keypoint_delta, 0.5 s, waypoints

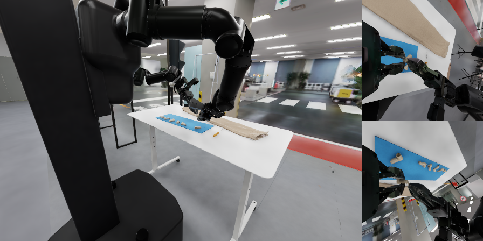R 128 279 885, -18 42 89, 40 -80 46, 15. L 105 258 908, 43 77 -48, -62 -14 -77, 12. Camera 361, 0 33 94, 100 0 0

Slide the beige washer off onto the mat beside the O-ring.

R500500500507488507495512493 L497494504502499503497498496
